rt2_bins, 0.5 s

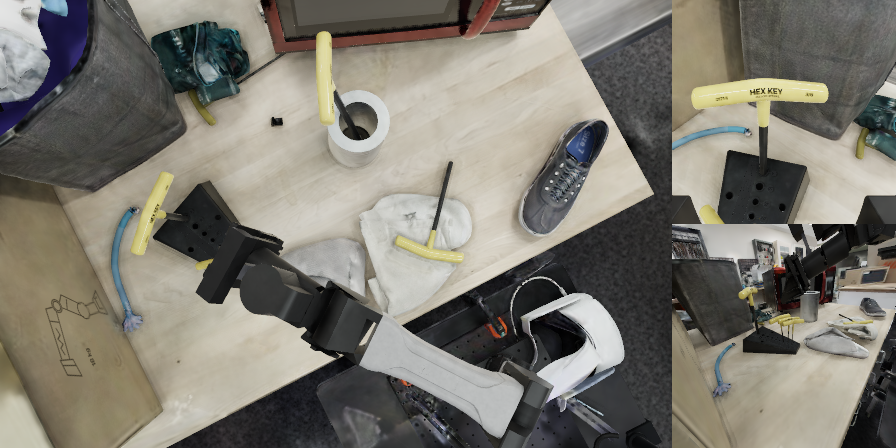R 467 320 170, 77 46 -43, 54 -84 8, 35. Camera 388 178 896, 4 -2 -100, -46 -89 0

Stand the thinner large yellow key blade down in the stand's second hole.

0 104 79 116 77 145 176 136
